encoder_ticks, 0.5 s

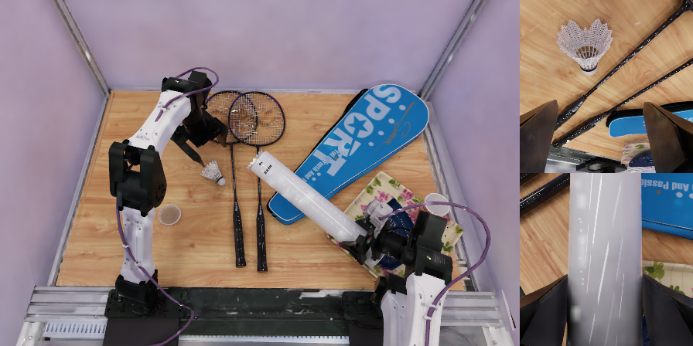R joints -20 28 24 -54 -62 -55, 154 -218 133, 55 74 -40, 80 -60 0, 64. L joints -15 125 117 -77 2 -61, 407 160 122, 7 -5 -100, 72 -69 8, 81. Camera -162 14 982, 50 0 -86, 1 -100 1
1819,2363,2316,1429,1338,1423,64,1873,3473,3376,1177,2068,1350,81

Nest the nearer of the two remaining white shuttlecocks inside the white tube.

1819,2363,2316,1429,1338,1423,43,1890,3532,3417,1129,2081,1369,80
